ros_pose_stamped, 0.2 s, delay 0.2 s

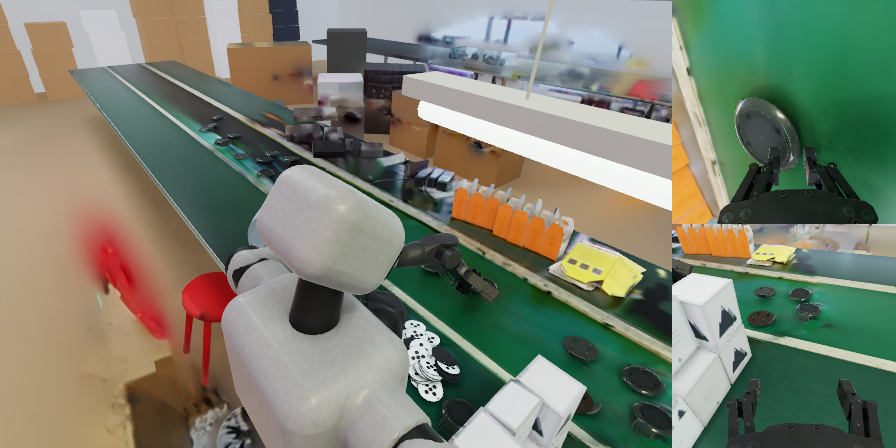R 259 -443 225, 90 34 -28, 35 -94 -1, 72. L 725 183 26, 64 -7 -76, -76 9 -64, 23. Camera -211 -349 868, 50 70 -52, 81 -58 0
right_pose: {position: {x: 0.2586, y: -0.4428, z: 0.2254}, orientation: {x: -0.788, y: -0.139, z: -0.589, w: 0.110}}
right_gripper: {position: 0.0724}
left_pose: {position: {x: 0.7254, y: 0.1828, z: 0.0257}, orientation: {x: -0.623, y: 0.703, z: -0.255, w: 0.229}}
left_gripper: {position: 0.0227}

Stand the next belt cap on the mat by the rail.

left_pose: {position: {x: 0.7281, y: 0.1825, z: 0.0193}, orientation: {x: -0.622, y: 0.704, z: -0.254, w: 0.229}}
left_gripper: {position: 0.0234}
